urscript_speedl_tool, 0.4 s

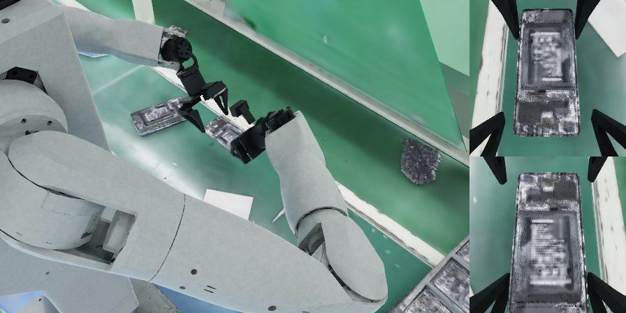R 25 922 768, -44 80 41, 70 1 72, 75. L -57 908 845, 44 78 -44, -69 -1 -72, 89. Camera 997, 0 78 62, 100 0 0

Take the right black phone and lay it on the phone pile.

speedl(in_tool([0.000, 0.000, 0.000, 0.00, 0.00, 0.00]), a=5) # right
rq_move(102) # right
speedl(in_tool([0.001, 0.000, 0.030, 0.01, 0.00, 0.00]), a=5) # left
rq_move(0) # left
